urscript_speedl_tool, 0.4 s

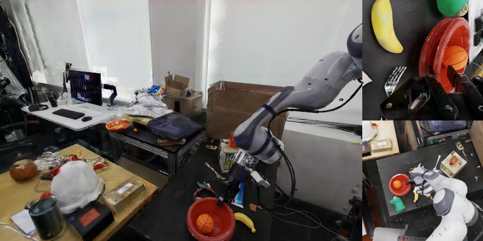R 161 572 513, -49 76 -43, -58 -65 -49, 29. Camera 653, 0 38 92, 100 0 0

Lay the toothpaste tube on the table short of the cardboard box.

speedl(in_tool([-0.001, -0.031, -0.106, 0.00, 0.00, 0.00]), a=5)
rq_move(168)
